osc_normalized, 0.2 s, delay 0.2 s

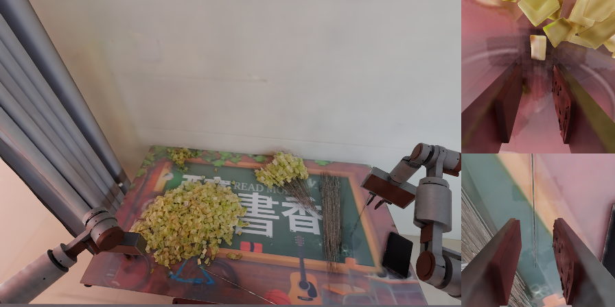R 515 -573 107, 0 0 -100, -65 -76 0, 22. L 348 370 17, 0 -1 -100, -7 -100 0, 21. Base. Camera 61 0 884, 68 0 -73, 0 -100 0

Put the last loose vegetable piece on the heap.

[0.000, 0.000, 0.000, 0.000, 0.000, 0.000, 0.49, 0.031, 0.000, -0.008, 0.004, -0.002, -0.002, 0.52, 0.000, 0.000, 0.000]
